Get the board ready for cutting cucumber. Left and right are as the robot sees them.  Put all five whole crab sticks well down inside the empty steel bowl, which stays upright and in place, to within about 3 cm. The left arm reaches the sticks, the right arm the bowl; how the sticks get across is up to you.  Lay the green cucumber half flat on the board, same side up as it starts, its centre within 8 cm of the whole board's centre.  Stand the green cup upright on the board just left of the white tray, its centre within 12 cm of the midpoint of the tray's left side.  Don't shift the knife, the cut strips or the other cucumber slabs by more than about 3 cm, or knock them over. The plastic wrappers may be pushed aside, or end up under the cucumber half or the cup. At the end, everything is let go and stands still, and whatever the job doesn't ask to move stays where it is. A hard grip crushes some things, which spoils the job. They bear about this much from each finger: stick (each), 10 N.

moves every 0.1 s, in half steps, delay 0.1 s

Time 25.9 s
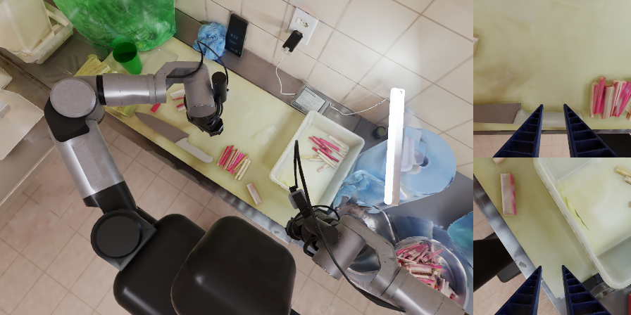C576 R547721255484594530589501545030e596625193 L477723324501600499584499445031e419635308

R444506536 L455504553501524502500
R446504535 L455504553500524500500
R444504536 L455504553500524500500
R444506536 L456502555501524502500
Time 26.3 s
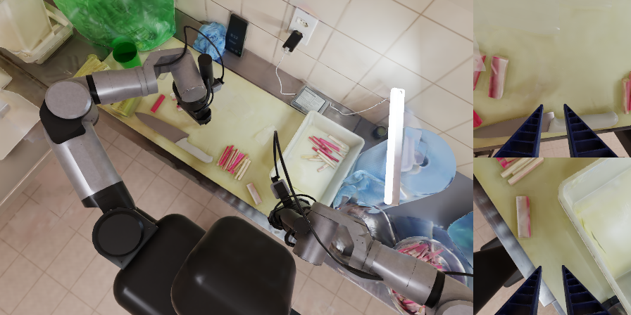C576 R536722262484594530589501545030e592625209 L468724335501600500570499429031e416636307

R448506535 L457502553501522502500
R470502521 L473502531500510500500
R476500519 L475502526500508500500
R470502521 L475502530500516500500
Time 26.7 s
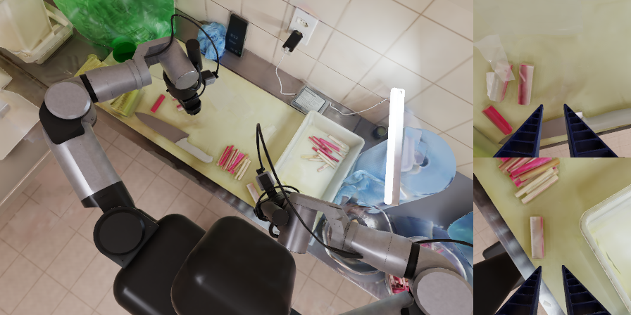C576 R527724267484594530589501545030e586625220 L461725344501600500559499419031e415637307

R470502521 L476502532500512500500
R479500517 L482502522500508500500
R482500513 L486502516500506500500
R486500512 L487500515500506500500
